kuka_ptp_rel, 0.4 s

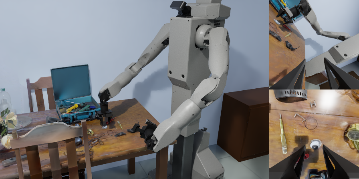R joints -21 -36 37 75 32 -29 71, 565 -282 45, 2 12 -99, 97 -22 -1, 51. L joints 56 32 -105 -50 84 20 100, 500 98 177, -48 -87 12, -35 31 89, 52. Torso joints -92. Base. Head -23 60. Camera 1382 1110 894, -58 -74 -34, -79 62 0

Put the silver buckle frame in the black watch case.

R: PTP_REL {A1 -1.69, A2 -1.24, A3 3.40, A4 1.88, A5 1.07, A6 9.51, A7 2.41}
R: GRIP(50.9)
L: GRIP(53.9)
